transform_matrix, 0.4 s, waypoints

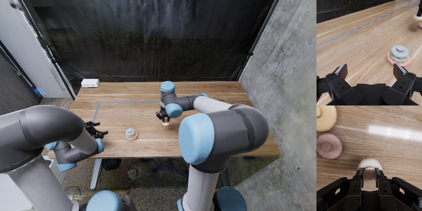R 497 -25 113, 0 0 -100, -14 99 0, 20. L 444 376 116, 61 -61 -50, -71 -70 -1, 85. Camera -121 44 930, 68 -2 -74, -3 -100 0
right matrix: -0.991 -0.136 0.000 0.497 -0.136 0.991 -0.001 -0.025 0.000 -0.001 -1.000 0.113; gripper: 0.020
left matrix: 0.347 -0.711 0.612 0.444 -0.357 -0.704 -0.614 0.376 0.867 -0.006 -0.498 0.116; gripper: 0.085

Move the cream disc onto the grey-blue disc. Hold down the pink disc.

right matrix: -0.905 -0.426 0.001 0.473 -0.426 0.905 -0.001 0.161 0.000 -0.001 -1.000 0.114; gripper: 0.000
left matrix: 0.348 -0.710 0.613 0.444 -0.357 -0.705 -0.613 0.376 0.867 -0.006 -0.499 0.115
